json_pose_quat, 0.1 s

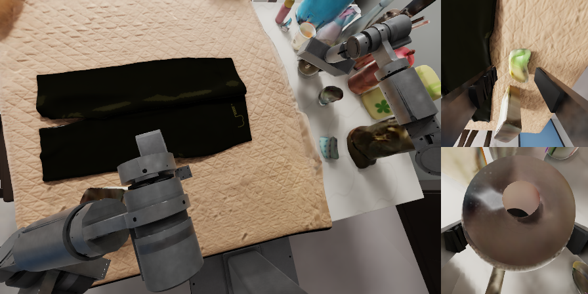R 748 -321 26, 41 -29 -87, -58 -82 0, 86. L 382 266 126, 0 -1 -100, -99 -17 1, 51. Camera 356 238 646, 17 -22 -96, -18 -97 19
{"right": {"position": [0.748, -0.321, 0.026], "rotation": [0.080, 0.921, -0.291, 0.247], "gripper": 0.086}, "left": {"position": [0.382, 0.266, 0.126], "rotation": [0.004, 0.765, -0.644, 0.001], "gripper": 0.051}}

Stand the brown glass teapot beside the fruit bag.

{"right": {"position": [0.747, -0.320, 0.024], "rotation": [0.080, 0.921, -0.290, 0.246], "gripper": 0.079}, "left": {"gripper": 0.050}}
